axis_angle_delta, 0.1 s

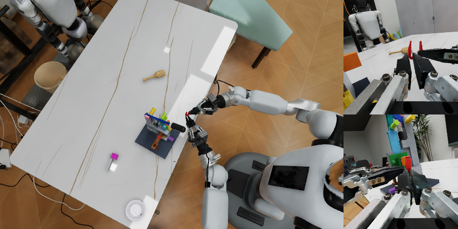R 509 -140 96, 62 74 24, 78 -58 -22, 7. L 511 -110 101, 77 -63 7, -61 -76 -23, 12. Camera 450 205 1100, 13 -28 -95, -91 -41 0

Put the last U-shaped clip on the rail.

right position: 0.0 0.0 0.0; rotation: -0.12 0.57 -0.81 0.1; gripper: 0.0
left position: -2.9 2.6 0.1; rotation: -0.89 0.46 0.02 4.8; gripper: 1.2
